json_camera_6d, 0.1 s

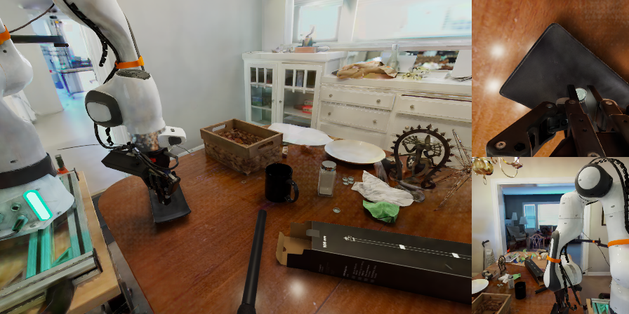R -203 121 661, 6 89 45, -88 -17 44, 16. Camera 454, -6 -89 -46
{"arm": {"position": [-0.203, 0.121, 0.661], "rotation": [-0.473, 0.421, -0.774, -0.879, -0.171, 0.444], "gripper": 0.016}}

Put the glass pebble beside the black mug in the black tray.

{"arm": {"position": [-0.197, 0.135, 0.668], "rotation": [-0.476, 0.426, -0.769, -0.878, -0.174, 0.447], "gripper": 0.000}}
